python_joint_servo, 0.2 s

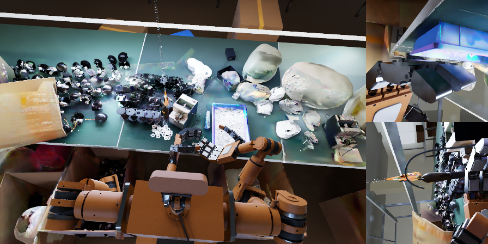R joints 126 -99 -72 -106 12 134 120, 472 -175 230, 62 62 49, 47 -79 40, 114, tips -130 -32 146, -226 -161 110, -204 -194 105, -175 -220 94. L joints -99 -96 -25 81 79 -57 3, 422 -87 143, -22 -96 15, 59 -26 -77, 111, tips -132 43 140, -203 167 113, -179 197 109, -150 222 99. Camera -100 -12 1269, 52 2 -86, 8 -100 2
right.servo_j([2.196, -1.731, -1.255, -1.843, 0.210, 2.333, 2.086])
right.gripper.move(0.114)
right.move_thumb(-0.130, -0.032, 0.146)
right.move_index(-0.226, -0.161, 0.110)
right.move_middle(-0.204, -0.194, 0.105)
right.move_ring(-0.175, -0.220, 0.094)
left.servo_j([-1.720, -1.676, -0.430, 1.411, 1.371, -0.998, 0.053])
left.gripper.move(0.111)
left.move_thumb(-0.132, 0.043, 0.140)
left.move_index(-0.203, 0.167, 0.113)
left.move_middle(-0.179, 0.197, 0.109)
left.move_ring(-0.150, 0.222, 0.099)

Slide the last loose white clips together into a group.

right.servo_j([2.135, -1.740, -1.321, -1.930, 0.263, 2.371, 2.007])
right.move_index(-0.225, -0.161, 0.110)
right.move_ring(-0.174, -0.219, 0.095)
left.servo_j([-1.724, -1.669, -0.436, 1.420, 1.359, -0.993, 0.061])
left.move_index(-0.203, 0.167, 0.112)
